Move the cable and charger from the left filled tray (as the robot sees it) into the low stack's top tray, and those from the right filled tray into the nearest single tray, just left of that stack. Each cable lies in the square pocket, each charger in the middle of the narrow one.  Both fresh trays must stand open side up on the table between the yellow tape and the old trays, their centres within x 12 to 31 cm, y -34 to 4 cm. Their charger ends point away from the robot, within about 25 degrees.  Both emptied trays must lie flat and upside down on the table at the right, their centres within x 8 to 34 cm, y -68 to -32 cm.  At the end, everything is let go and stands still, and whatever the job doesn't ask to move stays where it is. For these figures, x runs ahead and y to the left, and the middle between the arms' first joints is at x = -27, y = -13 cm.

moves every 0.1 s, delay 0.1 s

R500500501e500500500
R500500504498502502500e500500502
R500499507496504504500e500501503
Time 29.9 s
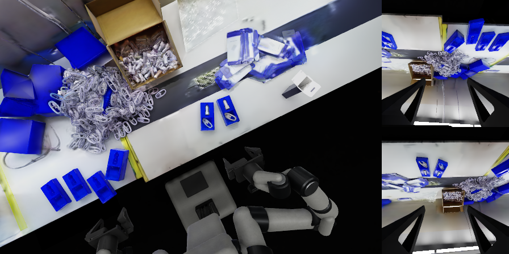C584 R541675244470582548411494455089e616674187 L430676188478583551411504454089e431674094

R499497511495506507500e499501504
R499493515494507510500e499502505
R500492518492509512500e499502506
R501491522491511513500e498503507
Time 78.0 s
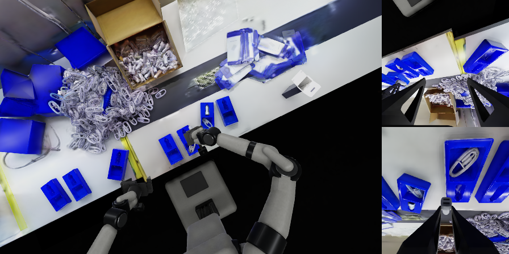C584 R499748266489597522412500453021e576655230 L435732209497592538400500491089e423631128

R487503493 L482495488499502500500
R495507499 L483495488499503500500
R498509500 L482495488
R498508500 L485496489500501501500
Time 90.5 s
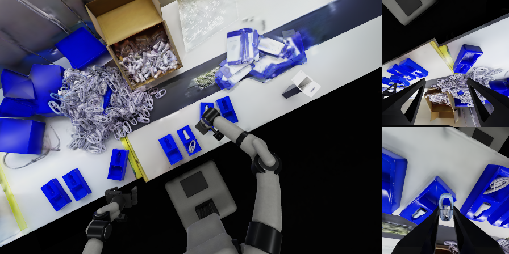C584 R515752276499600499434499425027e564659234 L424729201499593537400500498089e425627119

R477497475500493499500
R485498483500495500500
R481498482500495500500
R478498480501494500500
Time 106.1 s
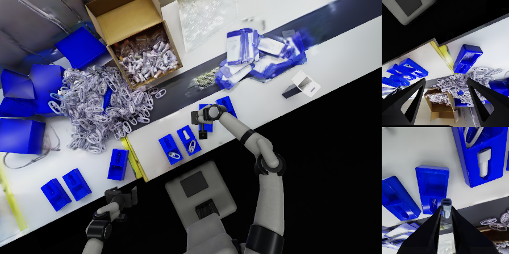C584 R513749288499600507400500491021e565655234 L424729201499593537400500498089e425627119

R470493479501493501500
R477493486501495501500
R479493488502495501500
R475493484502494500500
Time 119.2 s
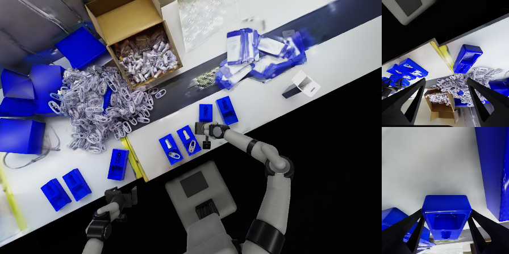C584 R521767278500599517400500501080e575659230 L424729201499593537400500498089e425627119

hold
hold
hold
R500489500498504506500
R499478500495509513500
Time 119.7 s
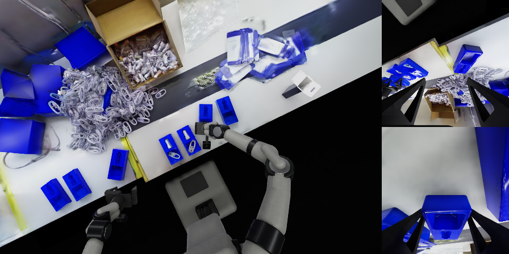C584 R521767277498599515400498502080e576658230 L424729201499593537400500498089e425627119

R500474501494511516500
R502475503495511515500
R499479501495511516500
R497481501494511516500
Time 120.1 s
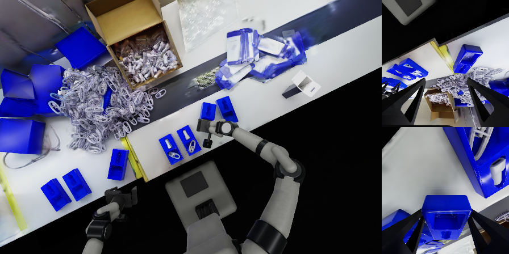C584 R521758278479597510405477520080e582655228 L424729201499593537400500498089e425627119

R497482503494511516500
R497485501494510516500
R497487500494510516500
R496486502494511516500
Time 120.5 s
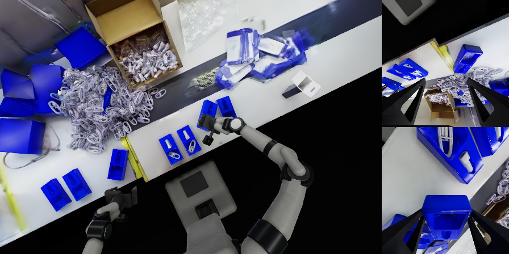C584 R519750281457590508418457538080e587653226 L424729201499593537400500498089e425627119

R495485504494511516500
R495485504494510516500
R495487504494511516500
R497488506494511515500
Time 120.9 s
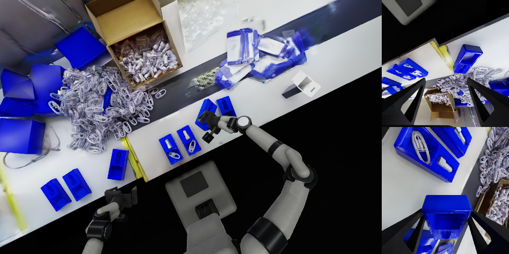C584 R515744282440580508434445551080e589654225 L424729201499593537400500498089e425627119

R498488507494511515500
R497487508494511516500
R497488508494512516500
R497490507494512515500
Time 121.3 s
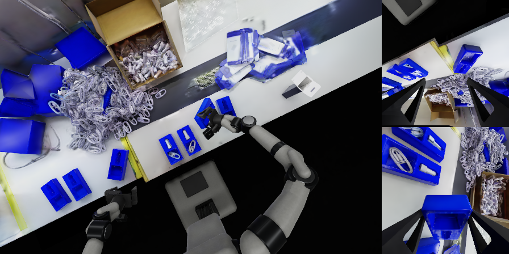C584 R513738286426566512456438565080e591656224 L424729201499593537400500498089e425627119

R497491506494511515500
R496490507494511516500
R497491508494511516500
R497492508494511516500
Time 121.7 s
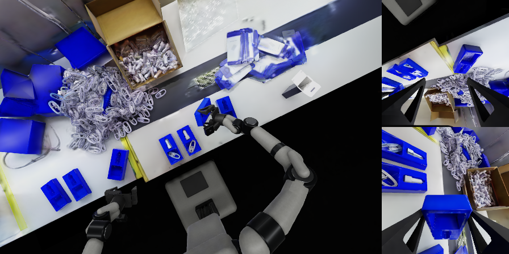C584 R511734289416550520480438576080e592660223 L424729201499593537400500498089e425627119

R496493507494511516500
R496494506494511516500
R495495505494511516500
R494496505494511516500
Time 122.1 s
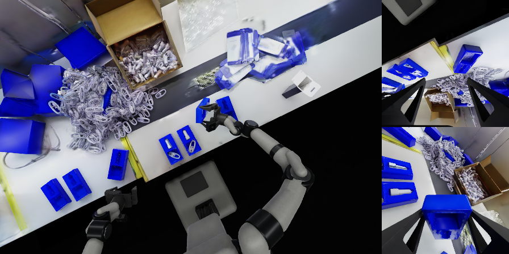C584 R510731292411534530506443582080e592664223 L424729201499593537400500498089e425627119

R494497505495511516500
R494497504495511517500
R495498503494511517500
R496499502494511517500
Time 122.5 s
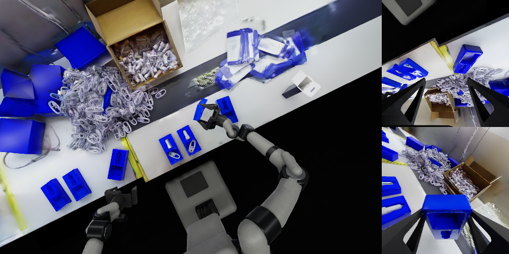C584 R508730295412515544534454582080e591671222 L424729201499593537400500498089e425627119

R496499502494511517500
R496500502494511517500
R497501501494511516500
R497502500494511516500
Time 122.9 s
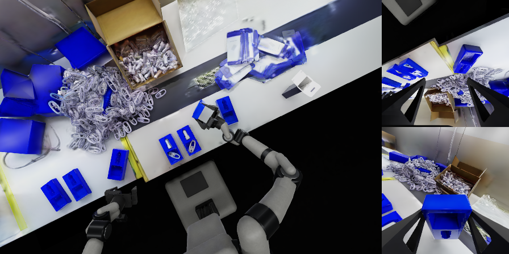C584 R508730297417502556552468579080e589678221 L424729201499593537400500498089e425627119

R497503499494511517500
R496503499494511518500
R498506498494511517500e495530488
R500507498494511517500e495531487
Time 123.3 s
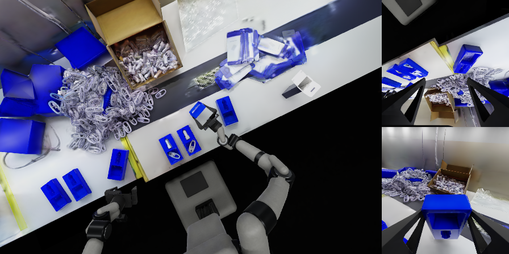C584 R508730298428489568569487571080e587686219 L424729201499593537400500498089e425627119

R505514489495508513500
R510519481496505508500
R517519479496503502500
R519518478496501498500
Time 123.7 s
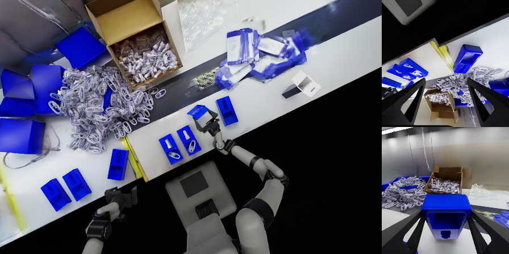C584 R511735293436484575576500565080e589692215 L424729201499593537400500498089e425627119

R518517480491500492500e524489490
R518521481486500488500e527480492
R517525482483500486500
R517527484482501485500
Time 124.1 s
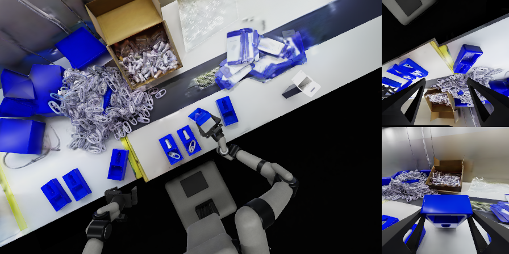C584 R516739286434504575575501566080e596685213 L424729201499593537400500498089e425627119

R516529485481501484500
R517532484481501483500
R517532484482501484500
R512520490485501486500e507485500
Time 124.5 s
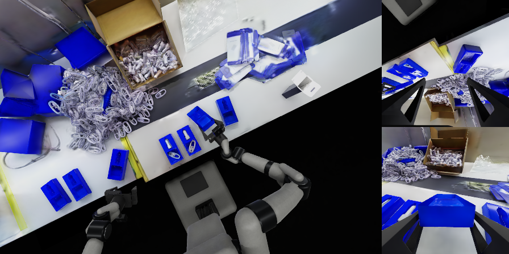C584 R521751281438534571575501566080e600677214 L424729201499593537400500498089e425627119

R508516494486500487500
R508518493485500487500
R509522491484501487500
R507519492486500489500
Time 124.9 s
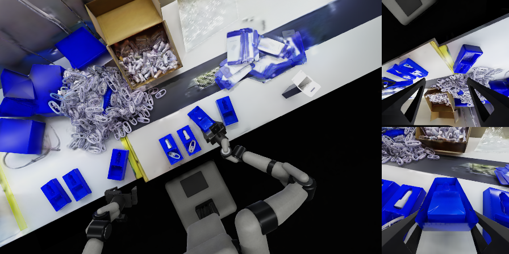C584 R524757279447558562576500565080e600672215 L424729201499593537400500498089e425627119

R503512495491500493500
R500510496493500495500
R501512496494500495500
R502512496494500496500
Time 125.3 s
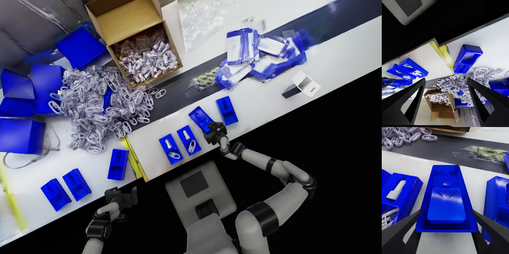C584 R525761278453569555576500565080e599671216 L424729201499593537400500498089e425627119

R502510496495500496500
R501508497496500497500
R501508498496500497500
R501509498496500497500
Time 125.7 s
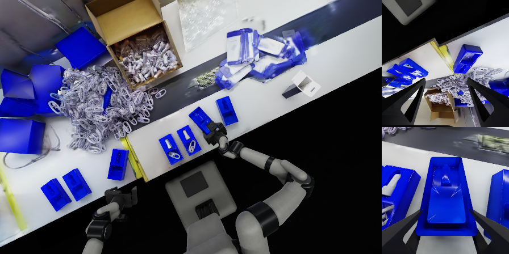C584 R526765277456574551576500565080e598672217 L424729201499593537400500498089e425627119

R501508498496500498500
R500504498
R500502498
hold
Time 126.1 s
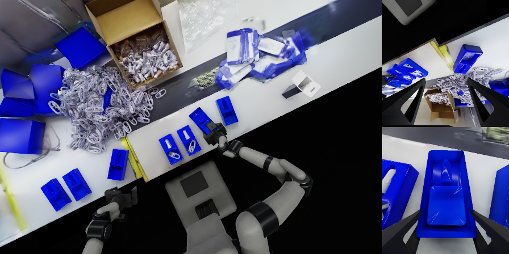C584 R526766276457576549576500565080e597673217 L424729201499593537400500498089e425627119

hold
hold
R499501499500500500514
R500501499500500500510
R500501499500500500508
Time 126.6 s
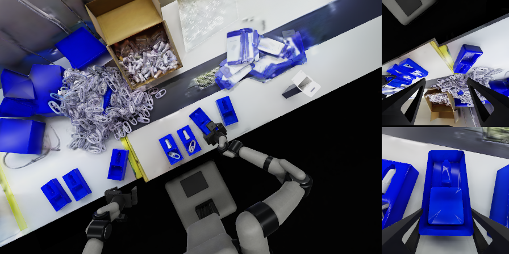C584 R526766276457576549576501565088e597673217 L424729201499593537400500498089e425627119

hold
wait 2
R500489501
R500478501
R505468504501502500500
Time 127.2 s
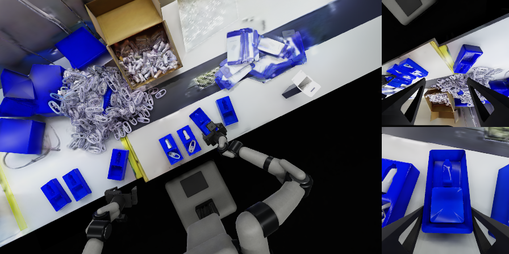C584 R525763275457576548576502565089e599669217 L424729201499593537400500498089e425627119

R512463510503504500500
R525473514504507501500
R532483516505510502500
R532489516504510502500
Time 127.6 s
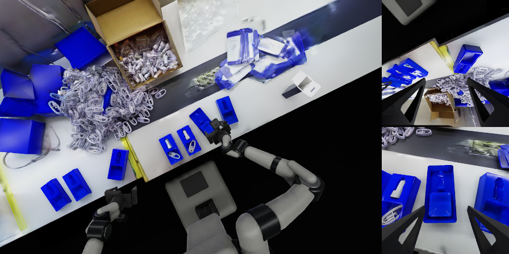C584 R532753280459573554581502559089e601663216 L424729201499593537400500498089e425627119

R534495515504511502500
R536496518505511502500
R537499517505511501500
R535501514504511501500
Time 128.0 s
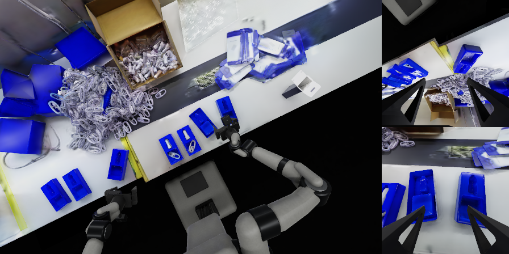C584 R546752286466568564589502546089e604659214 L424729201499593537400500498089e425627119

R529499513504509501500
R525498512504508500500
R521500509503507500500
R516500507502505500500
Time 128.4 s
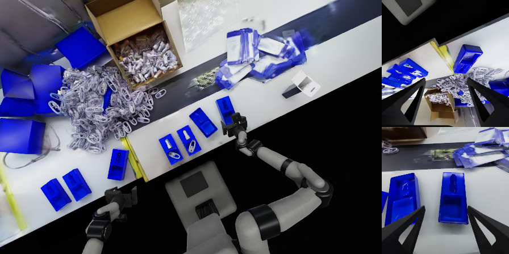C584 R556754289472567569593500537089e604658214 L424729201499593537400500498089e425627119

R504498508502502501500
R499502505
R499505503
R499505502501501501500
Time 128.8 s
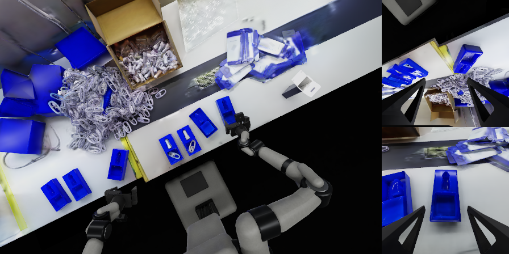C584 R557754291474566571594500535089e604659214 L424729201499593537400500498089e425627119

R500506502
R500506501
R499506501
R498504501
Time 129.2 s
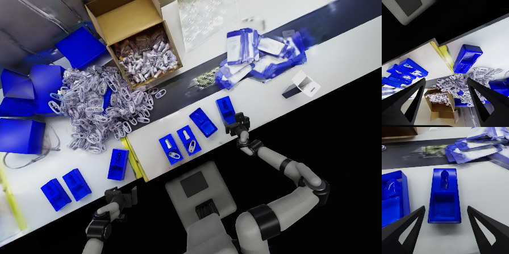C584 R558757291475566571594500534089e603661214 L424729201499593537400500498089e425627119

R499502501
R499499501
R499498502
R499498502
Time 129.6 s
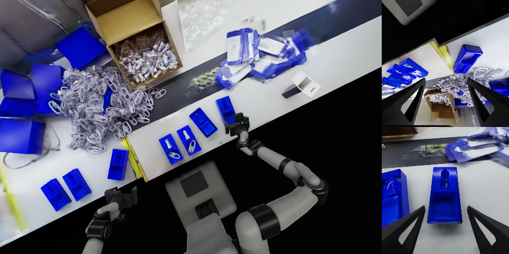C584 R558758291474566571594500534089e603662214 L424729201499593537400500498089e425627119

R499498502
hold
hold
hold
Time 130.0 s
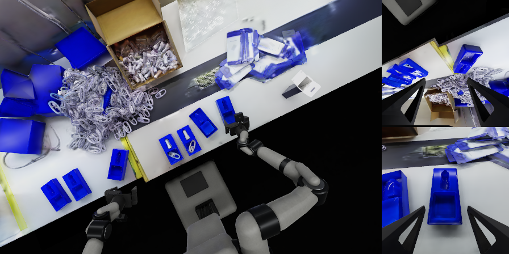C584 R557757291474565571594500534089e603662214 L424729201499593537400500498089e425627119

R499502499
R499504498501501501500
R499506497
R499506497
R500505498
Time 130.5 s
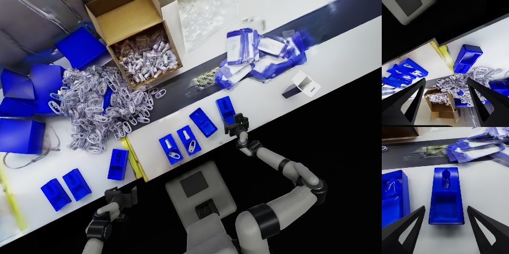C584 R557759290473564572594501534089e603663214 L424729201499593537400500498089e425627119

R500506499
R501507499
R501506499
R500505500
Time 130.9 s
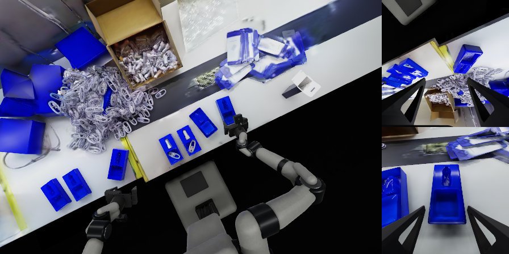C584 R557761290473564572594501534089e602665214 L424729201499593537400500498089e425627119

R500505501
R500507500
R500505500e495500504
R500505499e494500504
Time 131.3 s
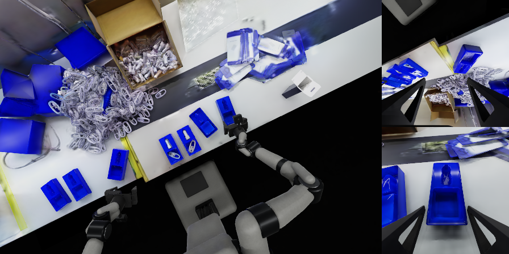C584 R557763290474564572594501533089e602666215 L424729201499593537400500498089e425627119

R499504501
R497501505
R498501504
R499503502
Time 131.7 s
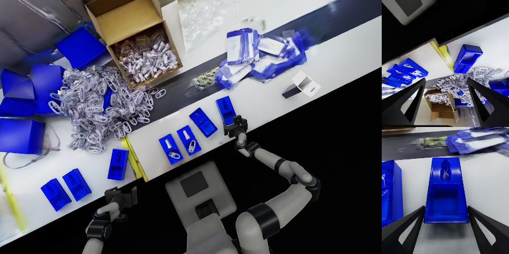C584 R557766290474565572594501533089e600668215 L424729201499593537400500498089e425627119

R499504501
R500506501
R499505500
R499503499
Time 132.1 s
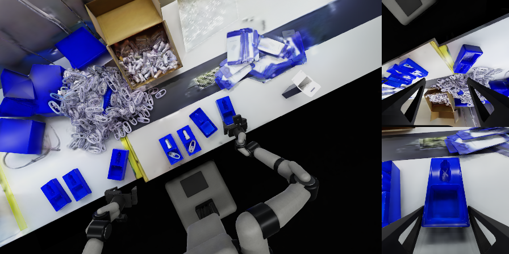C584 R557767290474564572594501533089e600668216 L424729201499593537400500498089e425627119

hold
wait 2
R500500500500500500495
R500500500500500500495
R500500500500500500495
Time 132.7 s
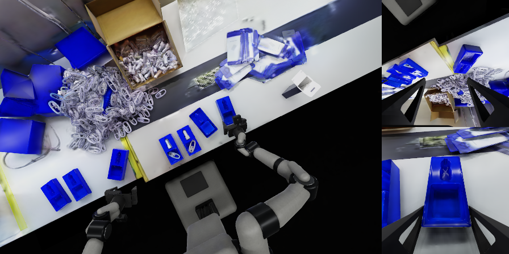C584 R557767290474564572594501533084e600669216 L424729201499593537400500498089e425627119

R500500500500500500495
R500500500500500500495
R500500500500500500495
R500500500500500500495
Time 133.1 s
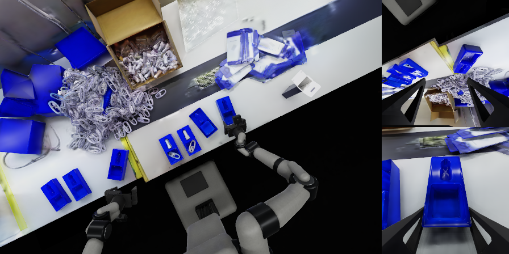C584 R557767290474564572594501533080e600669216 L424729201499593537400500498089e425627119

R500500500500500500495
R500500500500500500495
R500500500500500500507
hold
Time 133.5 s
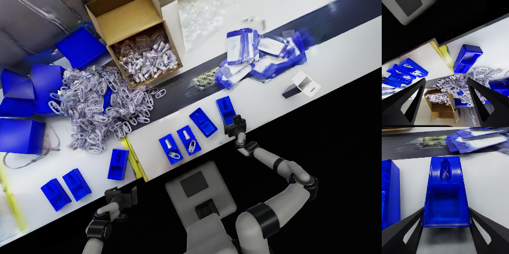C584 R557767290474564572594501533080e600669216 L424729201499593537400500498089e425627119

hold
hold
R500485500497496493500
R500471499493493487500
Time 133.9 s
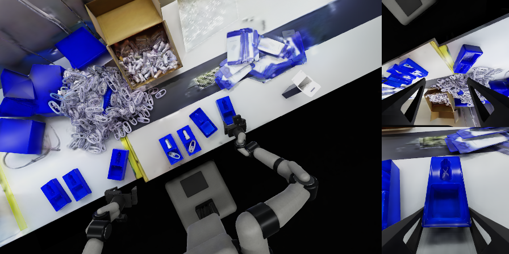C584 R556766289475569568593498537080e600664216 L424729201499593537400500498089e425627119

R502463502492492484500
R507462509494493484500
R510465511494493484500
R512469511493492484500
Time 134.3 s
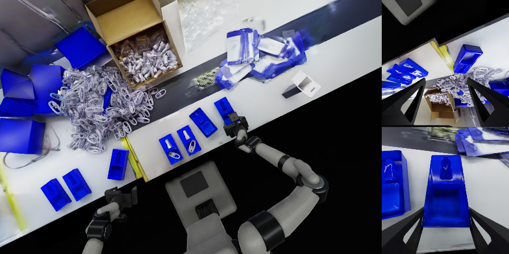C584 R557755289482580558587485548080e599654217 L424729201499593537400500498089e425627119

R516474508492492484500
R518476508492492484500
R521477509492492484500
R520477511493492484500
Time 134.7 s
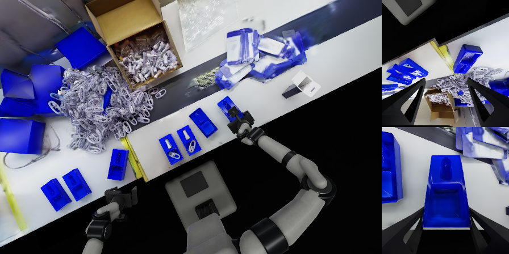C584 R565747291496589545575473560080e597646218 L424729201499593537400500498089e425627119

R519478511492492485500
R519480510492492485500
R521481511492492485500
R520482510492492485500
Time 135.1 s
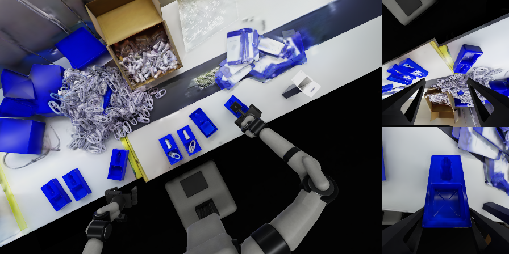C584 R574741294511593535560466573080e594643219 L424729201499593537400500498089e425627119

R520484509492492484500
R520484510492492484500
R521488508491492484500
R521487509491492485500
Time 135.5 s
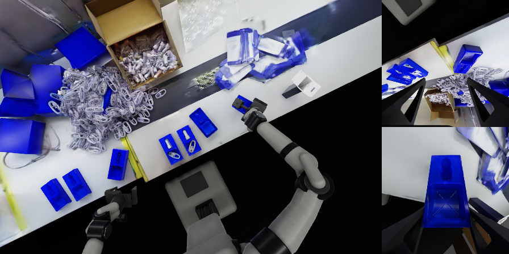C584 R583736298528593526542464583080e590641222 L424729201499593537400500498089e425627119

R519489509492492485500
R518489509492492484500
R515492508492492484500
R513493508492492485500
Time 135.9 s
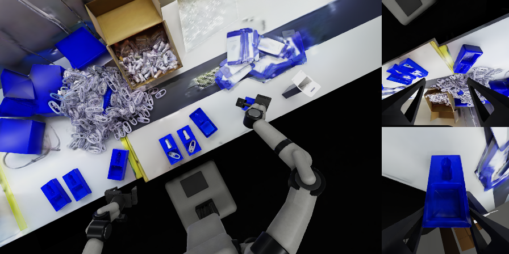C584 R592733300546587518524468592080e583641225 L424729201499593537400500498089e425627119

R511496508492492485500
R510497507492491485500
R506500506492491485500
R505500506492491485500
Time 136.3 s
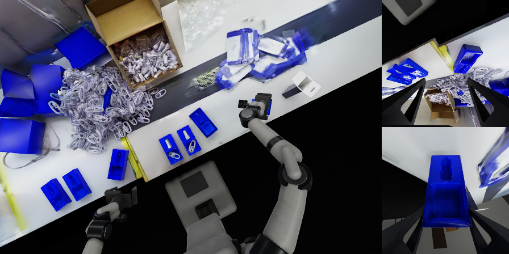C584 R598733302564576514505478597080e575643228 L424729201499593537400500498089e425627119

R503501505492491485500
R502503503491492485500
R500504502491492485500
R499505502491491485500
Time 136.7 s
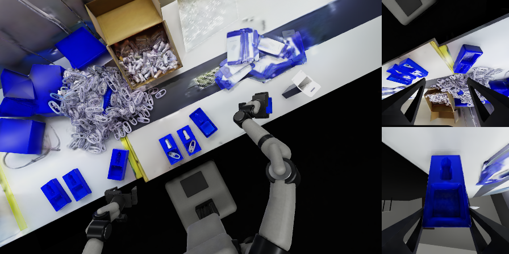C584 R600733304578562514489490599080e568647230 L424729201499593537400500498089e425627119

R493512499492492487500
R488515497493494489500
R478518496496496494500
R472520494
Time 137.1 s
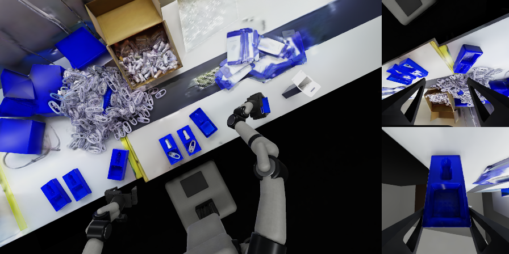C584 R595736304584552516482499598080e562651231 L424729201499593537400500498089e425627119

R470524491498500507500
R469528490496499514500
R473531488494499519500
R477529488493499520507
